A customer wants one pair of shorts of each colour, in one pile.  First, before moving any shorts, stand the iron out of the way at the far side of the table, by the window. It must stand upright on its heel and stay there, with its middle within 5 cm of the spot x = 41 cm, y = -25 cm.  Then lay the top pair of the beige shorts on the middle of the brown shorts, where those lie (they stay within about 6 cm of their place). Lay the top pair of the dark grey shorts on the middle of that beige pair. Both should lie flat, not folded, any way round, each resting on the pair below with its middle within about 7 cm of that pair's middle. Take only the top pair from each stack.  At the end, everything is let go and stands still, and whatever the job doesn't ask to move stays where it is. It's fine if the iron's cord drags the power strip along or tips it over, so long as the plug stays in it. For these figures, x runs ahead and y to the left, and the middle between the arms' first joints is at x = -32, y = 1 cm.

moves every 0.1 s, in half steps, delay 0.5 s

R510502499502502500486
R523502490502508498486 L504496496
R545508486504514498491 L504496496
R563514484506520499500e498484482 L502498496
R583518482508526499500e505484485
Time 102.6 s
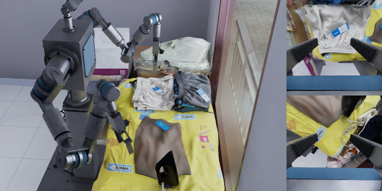C535 R486778540524597502552489415091e441753502 L522788738498600499492499400093e481757760

R599520480510530499500
R586518479508526499500
R575514483506522497500
R551508487504516498500
R529504489502510500500
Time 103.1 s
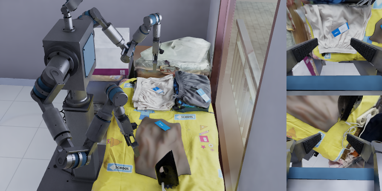C535 R499782539523597505540495409078e442753502 L522788739498600499492499400093e481757760

R513498491
R505494491
R503494492
R503496490
R501496492
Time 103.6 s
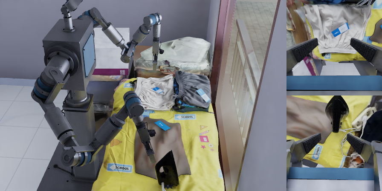C535 R516787536524597507524501403078e445752503 L523788738498600499492499400093e481757760

R501494492
R501496494
R502498496
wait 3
R504508502
R506516503
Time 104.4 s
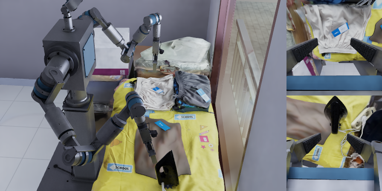C535 R517787536524597507523501403078e445752504 L523788738498600499492499400093e481757760

R515536505
R523554506
R523554508
R521552508
R521544506
R519538506
R519536506
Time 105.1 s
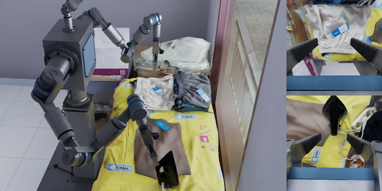C535 R521795536525597506523500403078e444754505 L523788738498600499492499400093e481757760

R519536504
R515528505
R510520503
R506510501500498500460
R502502500500498500460
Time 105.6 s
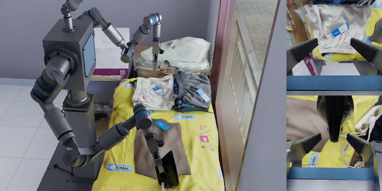C535 R526805538525597506523500403078e443757507 L523788738498600499492499400093e481757760

R500500500500500500460
R500500500500500500460
R500500500500500500465
R500500500500500500466
R500500502500500500466
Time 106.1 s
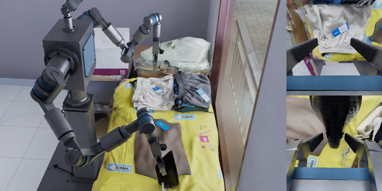C535 R528810538525597506523500403041e443759508 L523788738498600499492499400093e481757760

hold
hold
hold
hold
R500488500
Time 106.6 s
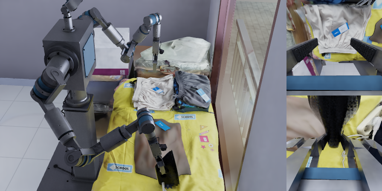C535 R528810538525597506523500403035e444758508 L523788738498600499492499400093e481757760

R500478500
R505462506
R515446509
R538460520502502498490
R557480532502504498490
R566490540500504500490
R570494541500504500490e556486561
R572496541500504498490e553486565
R570498541500506498490
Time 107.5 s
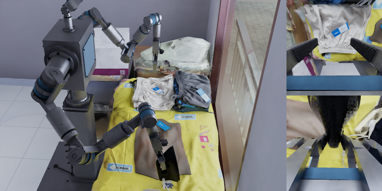C535 R533801541524597506522501403035e451755513 L523788738498600499492499400093e481757760

R570496541
R570496541500504500490
R570494541
R570494541500504500490e543462572
R564500538e537466573
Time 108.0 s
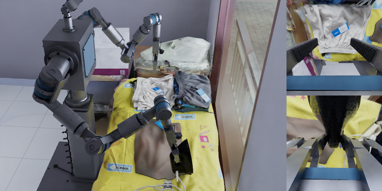C535 R549801551525597505518501402035e463750525 L523788738498600499492499400093e481757760

R556508535500504500490
R534518523
R513530509
R504526504
R500518502
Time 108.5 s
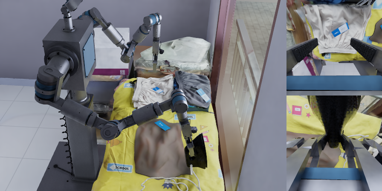C535 R568801561525597504515500401035e474742539 L523788738498600499492499400093e481757760

R500514500
R500514500e494512517
R502512500e494510519
R500514500
R500506502
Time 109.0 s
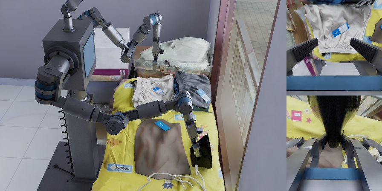C535 R572807564525597504514500401035e477740548 L523788738498600499492499400093e481757760

hold
hold
hold
R500500500500500500534
R500500500500500500534
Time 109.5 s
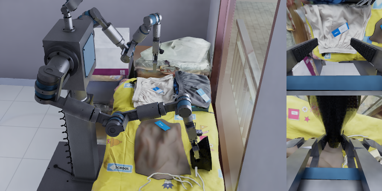C535 R573810564525597504514500401035e476742550 L523788738498600499492499400093e481757760

R500500500500500500530
R500500500500500500511
hold
hold
hold
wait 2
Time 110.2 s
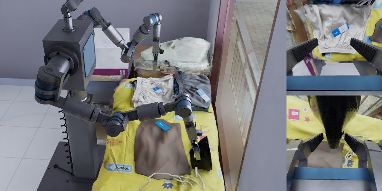C535 R573810564525597504514500401067e476742550 L523788738498600499492499400093e481757760

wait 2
R490492497
R482484498
R463470496
R445458491
R431454491
R421454492e471540493
R429468517502502500489e473538511
R440482542506504499489
R448496582514506501493
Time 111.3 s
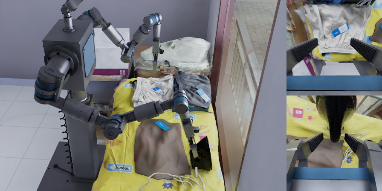C535 R566802564526597504515500401067e473746549 L523788738498600499492499400093e481757760

R455506613518510502500
R456510627520510502500
R459512631520508500500
R459514633520508500500
R457512633520510502500
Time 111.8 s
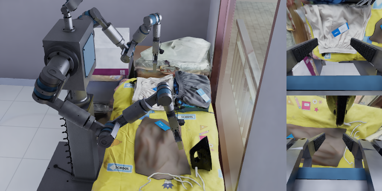C535 R548795572526596508510506401056e466756551 L523788738498600499492499400093e481757760

R457512633520508502500
R459512633520508502500
R459512633520510502500e458522542
R457512631520510500500e459522532
R455512631520508500500
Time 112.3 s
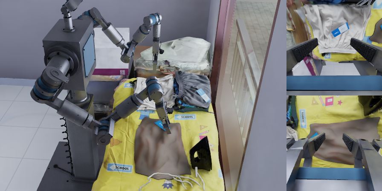C535 R537798607526593524500525403056e457763567 L523788738498600499492499400093e481757760

R457512633520508502500
R459512633520508502500e461514528
R459510633520508500500e465514515
R460512627518508500500
R460510625518510500500
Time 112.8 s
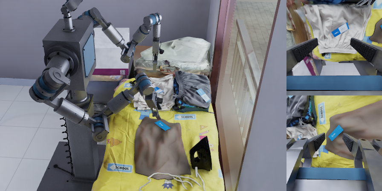C535 R526801643529587539491544410056e446769580 L523788738498600499492499400093e481757760

R466508606516508500500e479506510
R470506585514506501500e499506492
R481504554508502499500
R491502531504500500500
R495502515e511500491
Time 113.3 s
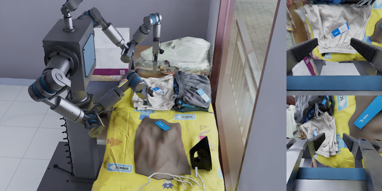C535 R515803678532579552482559421056e435772589 L523788738498600499492499400093e481757760

R498500504e515502486
hold
hold
hold
R500508504
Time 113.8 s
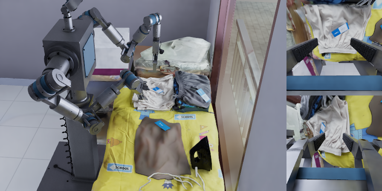C535 R510804692533575557479565426056e432772591 L523788738498600499492499400093e481757760

R501516508
R502534518e514502481
R500548524e518502478
R502544518
R501536514
R501530510e511502485
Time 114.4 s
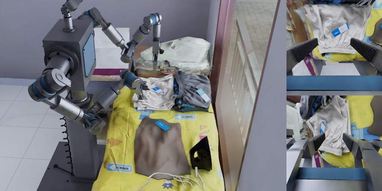C535 R511806693534575557480565426056e434772590 L523788738498600499492499400093e481757760

R501528506e518502478
R500524504
R500520504
R500510502500502500460
R500502500500502500460e509500489
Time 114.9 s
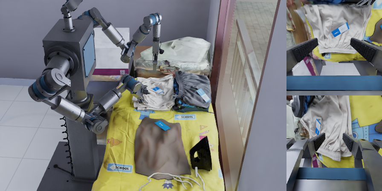C535 R510817698533575557480565426056e436773587 L523788738498600499492499400093e481757760

R500500500500500500460e509500489
R500500500500498500476
R500500500500500500490
R500500500500500498492
R500500500500500500492
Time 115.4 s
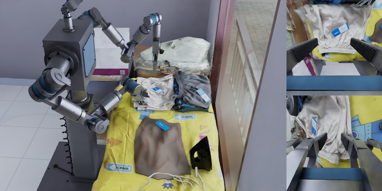C535 R511821698534575557479565427017e437773585 L523788738498600499492499400093e481757760

R500500500500500500492
hold
hold
hold
hold
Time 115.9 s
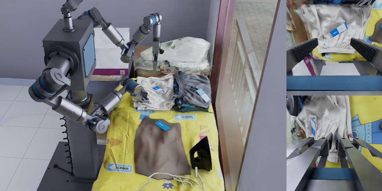C535 R511821698534575557479565427009e439772585 L523788738498600499492499400093e481757760

R500492502496500502492
R500482502490500503492
R503462506480498506492
R505448508471498509492e610402539
R505448506478500504492e617404506
R508450501490498497492
R513442489499500494492e539468484
R515426484507502491492
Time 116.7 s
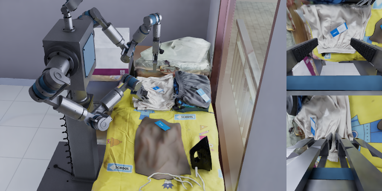C535 R510818698531581550477557421009e444767587 L523788738498600499492499400093e481757760

R514422479509506491492
R515418472509506489492e498512482
R520422456509504489492e495520470
R519428444511504491492
R522440421511506491492
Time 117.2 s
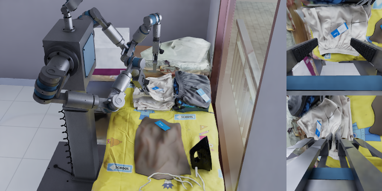C535 R512800697533583544477552418009e463753587 L523788738498600499492499400093e481757760

R523446407511504491492
R528454397511506493492e487534427
R524450401511504493492e478534436
R520466396511504493492
R515482392511506493492
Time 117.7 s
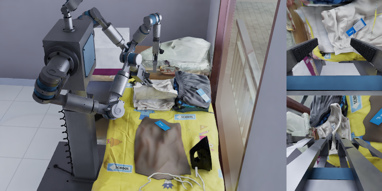C535 R517781684542576550480561424009e463756577 L523788738498600499492499400093e481757760

R507512389506504495492
R501534389
R492552398
R488560403e420536424
R490562400e412530426
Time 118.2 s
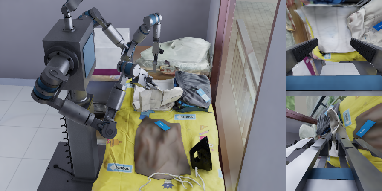C535 R523771657549567556481571432009e457765556 L523788738498600499492499400093e481757760

R486564403
R486566403
R487566405
R487564413498500504492
R489560425499498506492
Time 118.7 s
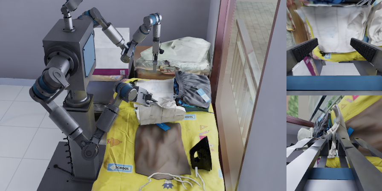C535 R521783630550566556482571432009e440772532 L523788738498600499492499400093e481757760

R491560431499498506492
R491560431499498506492e451494473
R489560433499498506492e455492476
R490560435499498506492
R490556435496498504492
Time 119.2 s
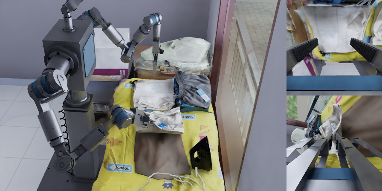C535 R518799607548567557482571431009e420773515 L523788738498600499492499400093e481757760

R490552435498498504492
R492540444500498504492
R494528456
R494522460
R494520458
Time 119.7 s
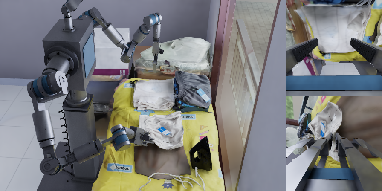C535 R516815589544570556481568429009e409770507 L523788738498600499492499400093e481757760

R495514466
R497510474
R499506486
R500502496
hold
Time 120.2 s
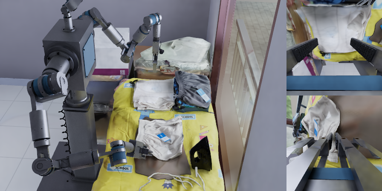C535 R514823577542570557481568430009e403768503 L523788738498600499492499400093e481757760

hold
hold
R500500498498500500540
R500500498498500500540
R498502500500500500536
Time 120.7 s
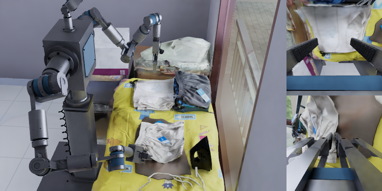C535 R514824573542570557481568430009e401767501 L523788738498600499492499400093e481757760

R500500502500500500516
R500502500500500500505
hold
hold
hold
hold
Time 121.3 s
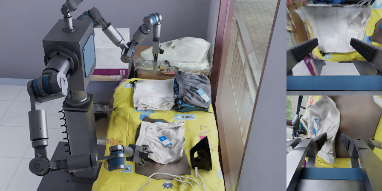C535 R514823573543570557481568430048e401767501 L523788738498600499492499400093e481757760

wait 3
R499488494
R499478490
R498452484
R500430478
R508416503500490500500
R515408531500482500500
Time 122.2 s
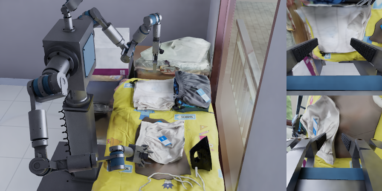C535 R514823572542571557481568429049e402765500 L523788738498600499492499400093e481757760

R523418548500480498508
R522438556500482498508
R527454568492478481506
R528472576484470463500
R534486601481464454500
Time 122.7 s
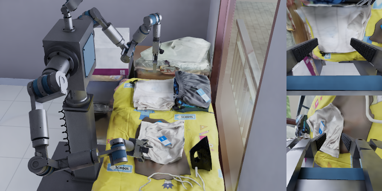C535 R515806571538572559484567428050e408763498 L523788738498600499492499400093e481757760

R542492620479462448500
R541494633479458446500
R541494635479456446500
R542494637479458446500e545524572
R541494633476458444500e545520572
